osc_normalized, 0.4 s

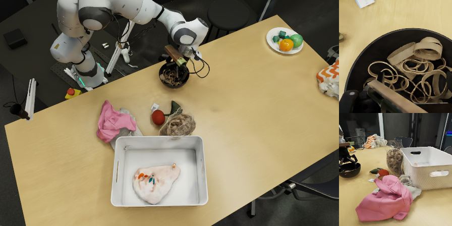R 400 281 51, -13 -50 -85, -98 22 2, 88. Camera 900 -280 1104, -30 33 -90, 74 68 0

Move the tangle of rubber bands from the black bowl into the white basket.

[-0.006, -0.040, -0.067, -0.002, -0.003, 0.004, -0.99]
